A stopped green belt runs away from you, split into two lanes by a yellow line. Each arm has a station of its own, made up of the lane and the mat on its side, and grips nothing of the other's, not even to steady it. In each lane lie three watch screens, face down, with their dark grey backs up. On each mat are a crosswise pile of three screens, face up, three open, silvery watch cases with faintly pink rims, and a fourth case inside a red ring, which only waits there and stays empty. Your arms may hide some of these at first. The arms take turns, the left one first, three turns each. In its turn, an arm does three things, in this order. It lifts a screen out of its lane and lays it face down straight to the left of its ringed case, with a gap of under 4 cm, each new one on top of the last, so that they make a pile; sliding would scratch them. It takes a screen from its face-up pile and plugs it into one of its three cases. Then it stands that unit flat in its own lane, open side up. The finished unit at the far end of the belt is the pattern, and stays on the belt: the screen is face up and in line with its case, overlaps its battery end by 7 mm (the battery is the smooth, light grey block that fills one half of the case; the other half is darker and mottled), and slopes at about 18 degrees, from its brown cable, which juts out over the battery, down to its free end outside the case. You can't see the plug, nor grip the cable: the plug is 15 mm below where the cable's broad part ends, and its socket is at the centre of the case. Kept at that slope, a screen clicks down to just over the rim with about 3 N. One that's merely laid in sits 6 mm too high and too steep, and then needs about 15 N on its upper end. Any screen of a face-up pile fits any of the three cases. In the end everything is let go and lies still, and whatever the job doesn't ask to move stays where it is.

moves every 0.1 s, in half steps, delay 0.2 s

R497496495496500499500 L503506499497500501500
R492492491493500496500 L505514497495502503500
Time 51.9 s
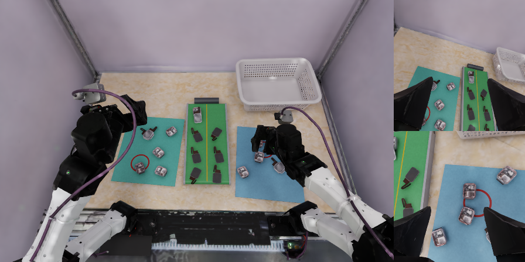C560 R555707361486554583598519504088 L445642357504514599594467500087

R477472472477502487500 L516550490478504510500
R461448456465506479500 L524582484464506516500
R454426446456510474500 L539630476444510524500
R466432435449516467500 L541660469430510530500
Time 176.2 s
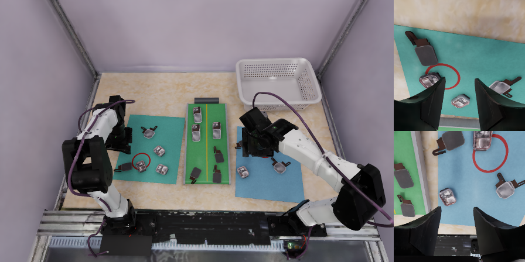C560 R545712348501592539600500497054 L422727370481598500507501600046

L563514593497572468500
L543522543496550478500
L528522517496534486500
L518520502498522493500
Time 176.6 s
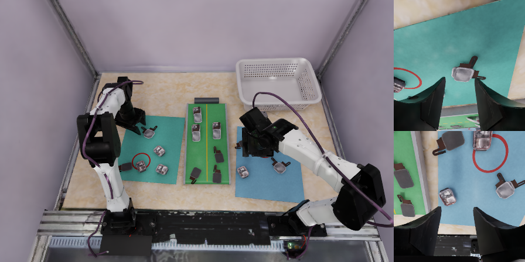C560 R545712348501592539600500497054 L430731388496600504536498593046

L513518504501516496500
L511516505503512497500
L509518505503510497500
L508516500501508498500
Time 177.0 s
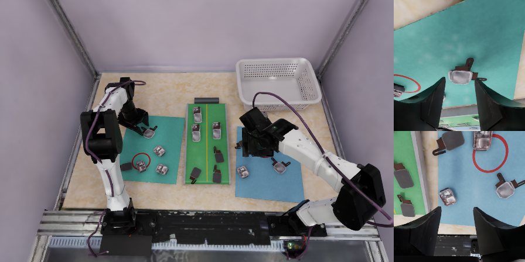C560 R545712348501592539600500497054 L432734389499600502543499590046

L508514500501508498500
L508510500501508498500
L508508500501508498500
L508506500501508498500
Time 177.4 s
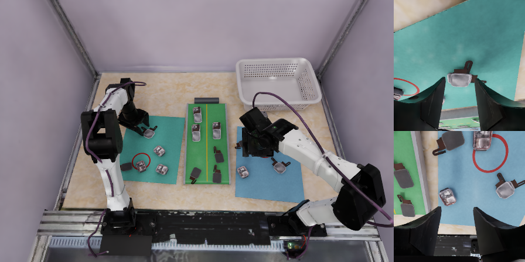C560 R545712348501592539600500497054 L432735389500600502544498590046

L508506500501508498500
L506506500501508498500
L506504500
hold
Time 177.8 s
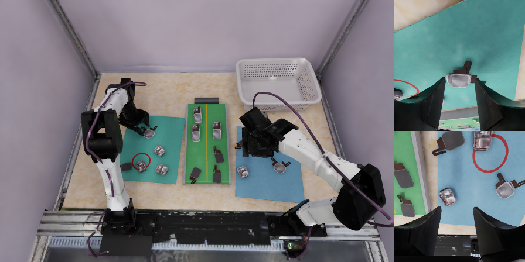C560 R545712348501592539600500497054 L432735389500600502545498589046

hold
hold
hold
hold
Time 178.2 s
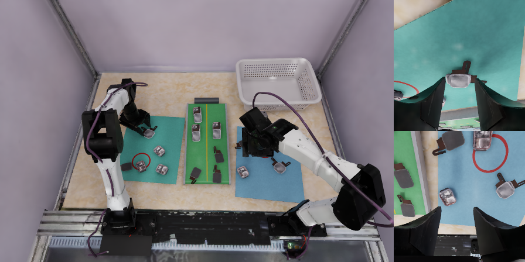C560 R545712348501592539600500497054 L433736389501600502547498588046

L503502499499500502500
L507506498497502501500
L508508496
L506512495496500501500
L501508496
L499504497
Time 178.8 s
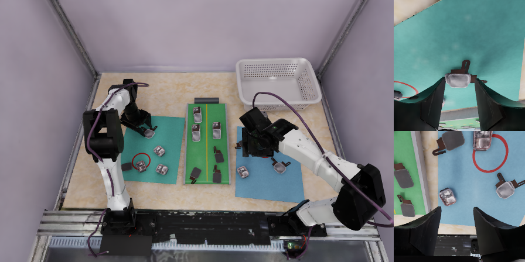C560 R545712348501592539600500497054 L434737389501600501549498587046

hold
hold
hold
L496500499499500502490
L494500498499500502490
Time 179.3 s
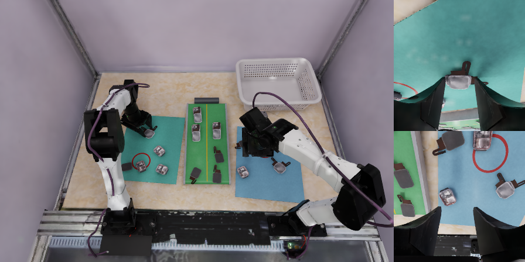C560 R545712348501592539600500497054 L434738389501600501549499587046

L496500499500500500493
L496500499
L496502499
L496504499
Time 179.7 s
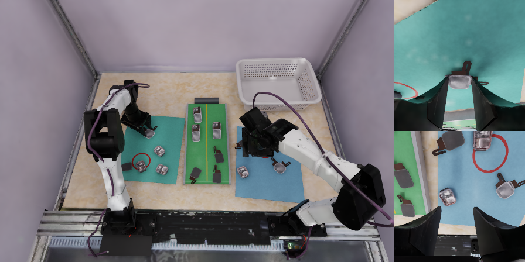C560 R545712348501592539600500497054 L434738389501600501549499587036

L496504499
L496502499
L496500501
L496500501
L496500501
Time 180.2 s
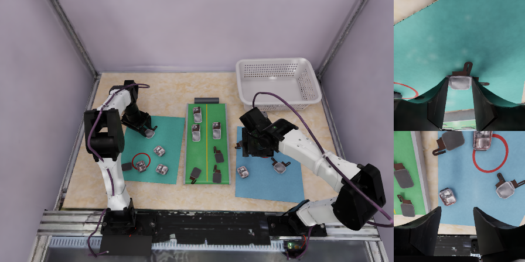C560 R545712348501592539600500497054 L434738388501600500549499587036

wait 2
L500500500500500500482
L500500500500500500482
L500500500499500502486
L498500499499500502486
L498492499499500502486
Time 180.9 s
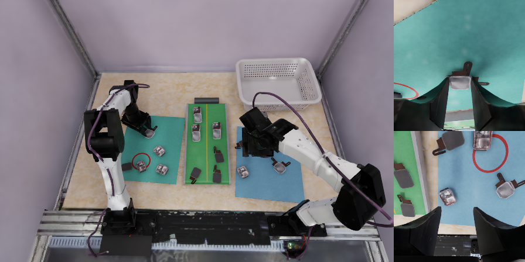C560 R545712347501592539600500497054 L434738388501600501549499587033

L496482499
L498460499
L497438501
L501420498
L501408496
L515418465506496506490
L528424437509494511490
L553434397517490518490
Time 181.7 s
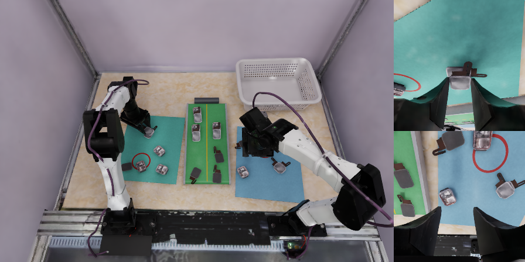C560 R545712347501592539600500497054 L434733388501600499549500587033

L570446377522488524490
L577460367527482527490
L575468375533478529490
L567476385533474529490
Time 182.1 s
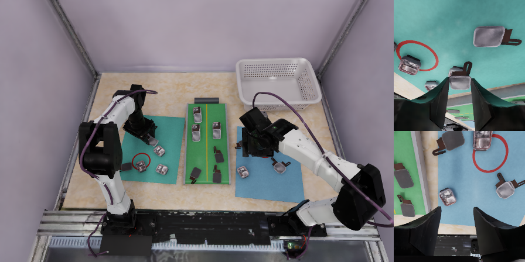C560 R545712347501592539600500497054 L443727369494600500551503586033

L561484391533470527490
L541492421528470523490
L525502441523470520490
L501508475519472514490
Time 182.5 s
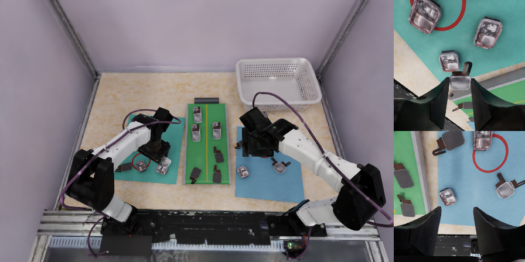C560 R545712347501592539600500497054 L458725346483598511551499586033

L490512493513476510490
L486510504512482508490
L490508512513486506490
L494504513511490504490
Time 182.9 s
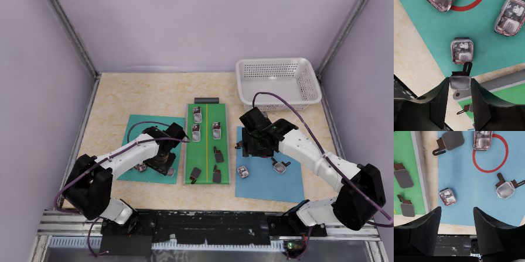C560 R545712347501592539600500497054 L460728339476596513544498590033

L496504511510492503490
L496500511510494503490
L495498509507494504490
L493496508507496504490
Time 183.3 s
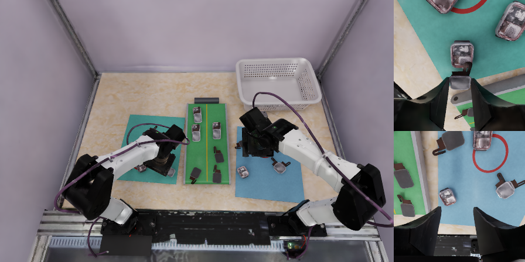C560 R545712347501592539600500497054 L460730340476596515541496591033

L494494506506496506490
L494494506506496506490
L492494506506496506490
L494494506505496504490
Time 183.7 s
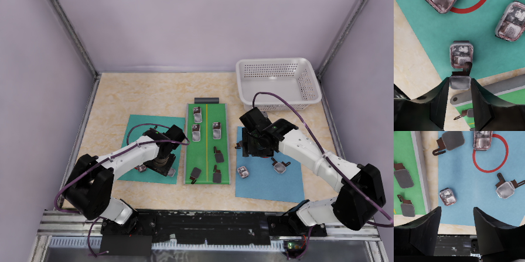C560 R545712347501592539600500497054 L460730340476596516541495591033

L496494505503496503490
L497496503
L499496502
L500496500
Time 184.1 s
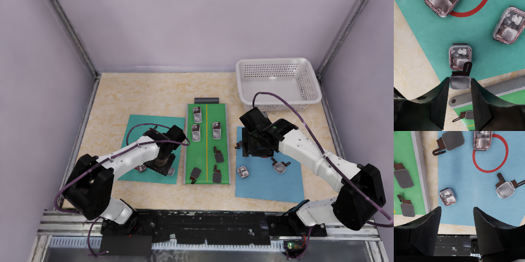C560 R545712347501592539600500497054 L459730341474595517539494592033

L502496501
L502496501
L502496501
L504496501
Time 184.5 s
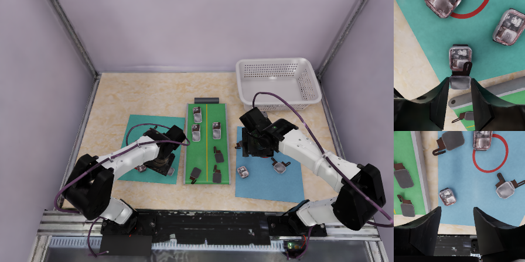C560 R545712347501592539600500497054 L459730341473595517539494592033

L504498501
hold
hold
hold
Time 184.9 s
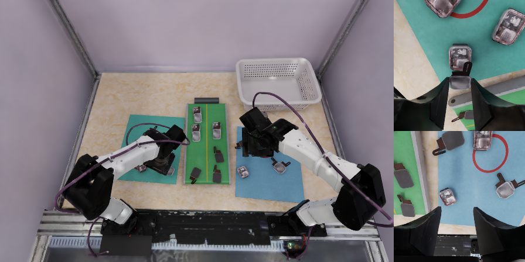C560 R545712347501592539600500497054 L459729341473595517539494592033

L503510499496502501490
L503518499494502500490
L503520499491504501490
L504522499492502500490
L504520501494502500490
L506520502494502498490
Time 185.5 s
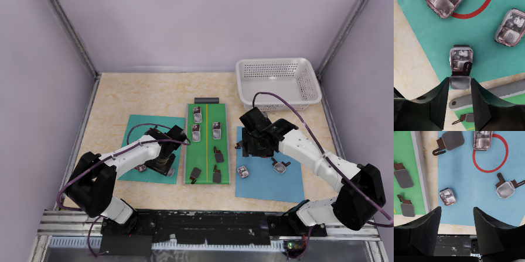C560 R545712347501592539600500497054 L459731341471595515539498592033

L506520500494502498490
L504524495492502498490
L502522494492502498490
L502518494495502496490
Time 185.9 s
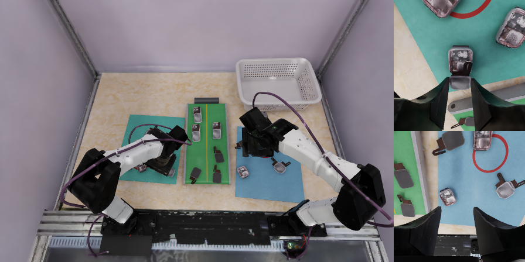C560 R545712347501592539600500497054 L459733341471595513539499592033

L500516494495502496490
L500516492495502496490
L500516492494502498490
L500516492494502498490
L500516492494502498490
L500514492494502498490
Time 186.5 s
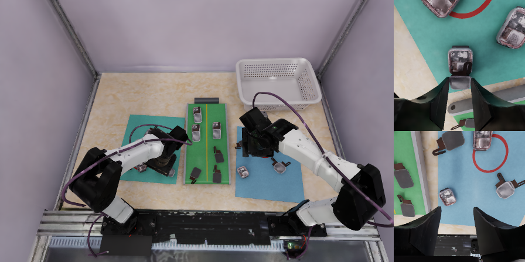C560 R545712347501592539600500497054 L459734341471595513540499592033

L500514492494500498490
L500514492
L500514492
L500512492
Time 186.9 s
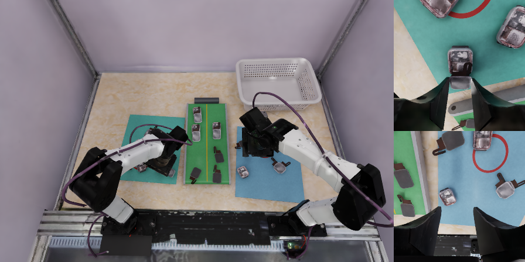C560 R545712347501592539600500497054 L459734341471595513540500591033

L500512492
L499512491
L500520494497498497490
L503526497497498495490
L504532499496498492490
L501536498494496492490
L499542496492496491490
L499542496494496492490
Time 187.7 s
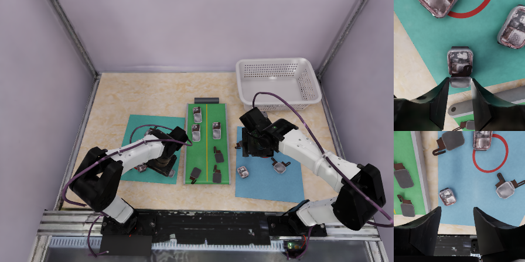C560 R545712347501592539600500497054 L459735341472595514541499591033

L498548493494496494490
L496552492494496494490
L496554492492496493490
L493558489491496495490
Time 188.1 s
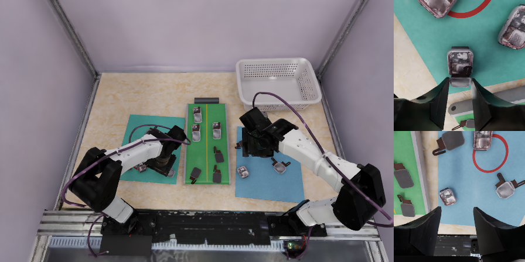C560 R545712347501592539600500497054 L459735341474596512541499591033

L490560486490494497490
L488564486490494497490
L483568480488494498490
L480574477487496500490
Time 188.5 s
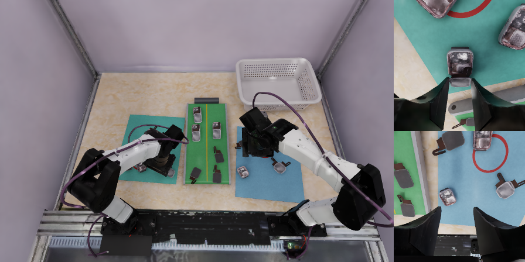C560 R545712347501592539600500497054 L459735341477597511541499591033

L477576474486496504490
L477576474487496507490
L500500500500500500490
hold
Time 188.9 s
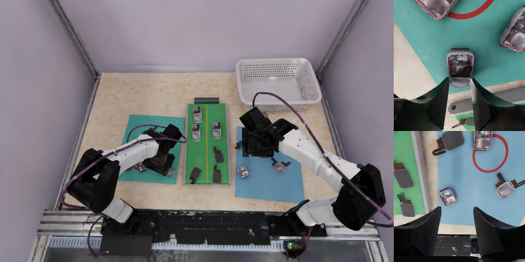C560 R545712347501592539600500497054 L459736341480597510540499591033

L501484503
L498490499
L498492499
L500482500
L500472500
L500448500
L499424502
L505406506503502499490
L505396506503506499490
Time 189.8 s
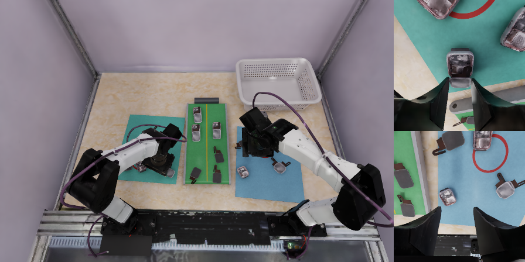C560 R545712347501592539600500497054 L459734341479597509540500591033

L520412508500528500490
L533428515497546501490
L562452530496576501490
L584474541495598503490
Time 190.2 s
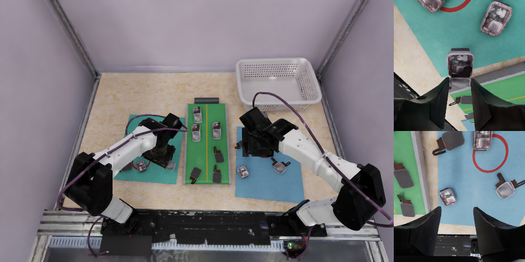C560 R545712347501592539600500497054 L463720345482597513547497588033

L600490550495616503490
L606492556496624501490
L605494560499620497490
L603498559502616494490
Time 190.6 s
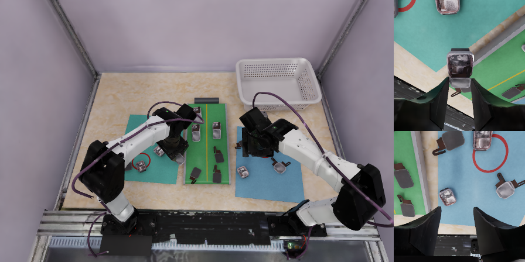C560 R545712347501592539600500497054 L474719351486598515579502562033

L579510543502592494490
L559516531504572495490
L536518520504546495490
L524516516506528495490
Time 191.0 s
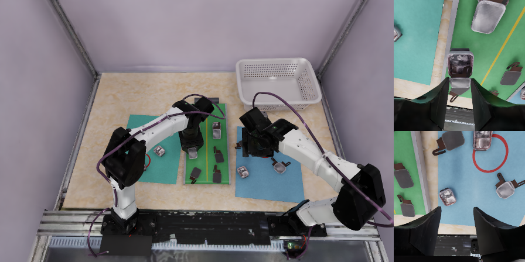C560 R545712347501592539600500497054 L487723358495599517599502516033

L521514513506514494490
L516516509506508495490
L513518504503504497490
L512514502
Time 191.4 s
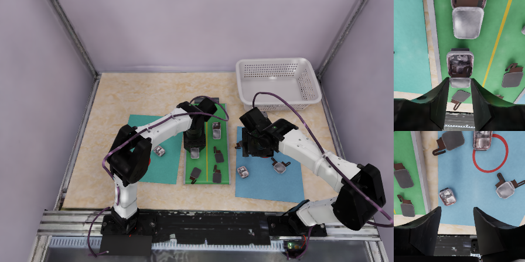C560 R545712347501592539600500497054 L490727360499598518600501502033

L512508502
L510502501503504497490
L510498501
L509498499
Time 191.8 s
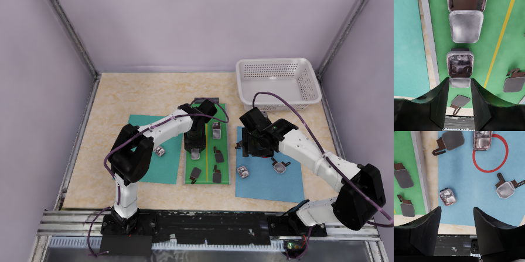C560 R545712347501592539600500497054 L490729360499598518600501501033

L509496499
L509498499
L509496499
L506496500
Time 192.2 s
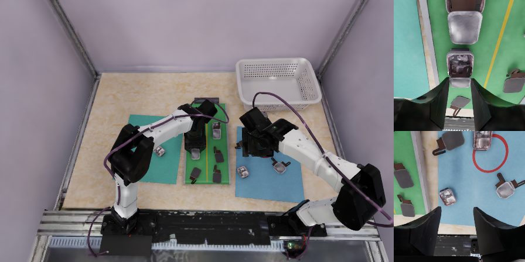C560 R545712347501592539600500497054 L490729360499598518600501501033

L502496501
hold
hold
hold
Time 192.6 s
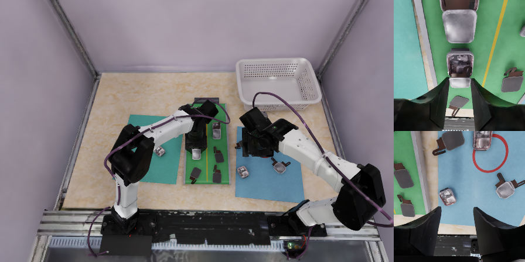C560 R545712347501592539600500497054 L491729360500598518600500500033

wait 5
R500500500500500500491 L500498500501498498523
R500500500500500500491 L500496500501498498523
R500500500500500500493 L500496500501498498520
L499496502
L501486503
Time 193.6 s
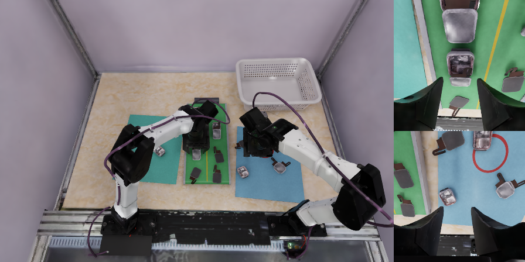C560 R545712347501592539600500497046 L491730360500598518600500499054

L501476503
L501452503
L499428502
R493500502 L497410501
R486500504 L492402498504498499500
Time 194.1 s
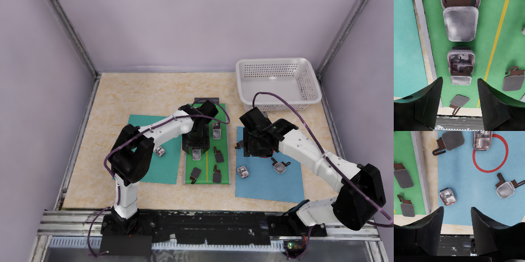C560 R545712347501592539600500497046 L491727360500598517600500499055

R452502514500492500500 L460422473506498502500
R417500524499486502500 L433442454508498502500
R374508536501478503500 L395466427511498504500
R352518544503476505500 L370480413515500505500
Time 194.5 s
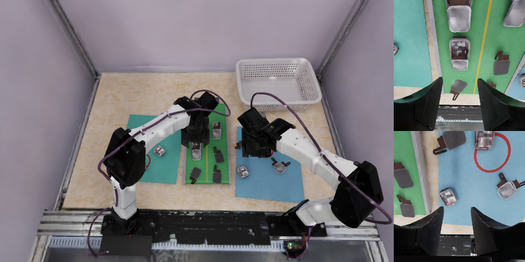C560 R540714348501593537600499501046 L489715358503598521600497499055

R359534542504478508500 L360490417522500505500
R375542539504482508500 L359492427526498504500
R415542530505490510500 L379494445526498504500
R442538524507494511500 L395498455523500507500
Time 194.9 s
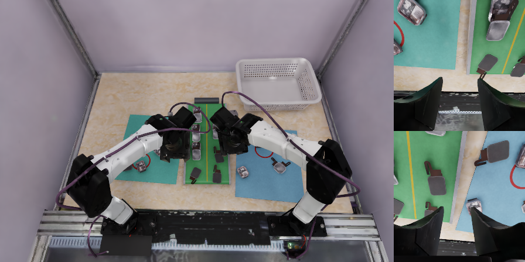C560 R523719352498594534599498513046 L471713342503597525600497499055

R464530516507498511500 L429502478516500509500
R476530511505498510500 L453506490507500511500
R485534502503498505500 L472508502501500511500
R488534498 L480510504499498510500
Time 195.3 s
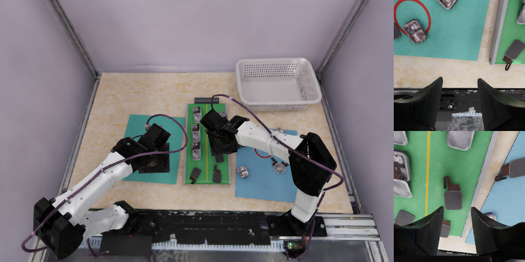C560 R515725356494593536599500516046 L457710333506592538600494499055

R490524499 L482510503499498510500
R487514500 L484508503499498510500
R490510499 L486506504500498508500
R490508497 L486506506500498508500
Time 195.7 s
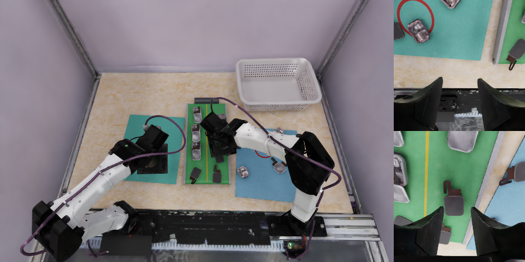C560 R515729356494593536599500516046 L456711333505593537600495498055

R493508496 L488506505500498508500
R493510496 L491506503498498506500
R494508494 L496506501
R495506496 L498504499
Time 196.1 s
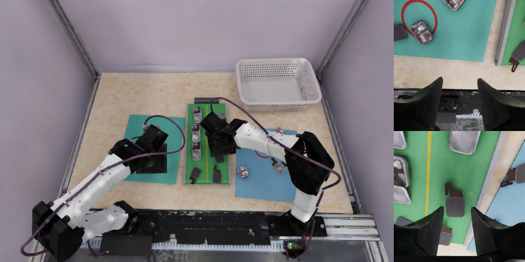C560 R514729356493593537599501516046 L455711334503592538600497499055

R497502497
hold
hold
hold
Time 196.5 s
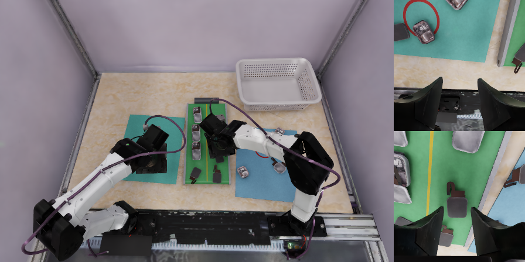C560 R514730356493593537599501517046 L454712334501593537600499499055

R498504499
R496508499498498499500
R499514497497500497500
R499518497
R501512498
R500504500
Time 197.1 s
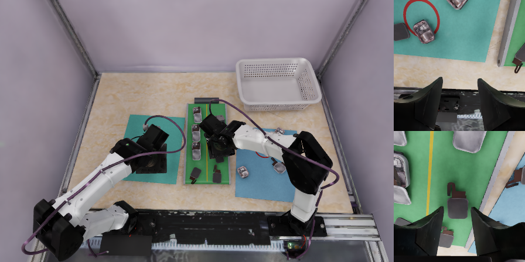C560 R514731355493593536599501517046 L454712334501593537600499499055

hold
hold
R500502500498500499472
R500502500498500499472
R498502499500500500480
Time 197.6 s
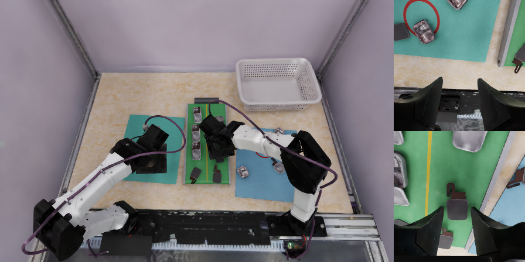C560 R514732355494593535599500517042 L454712334501593537600499499055

R500502500500500500486
R500492500500500500486
R500484500500500500486
R500464500
R500444500
R501432503500496500490
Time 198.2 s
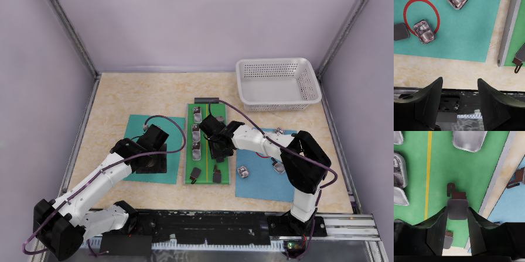C560 R514732355494593535598500517033 L454712334501593537600499499055

R500426506502492501490
R515440511502470501490
R529450515502448501490
R546458527504418501490
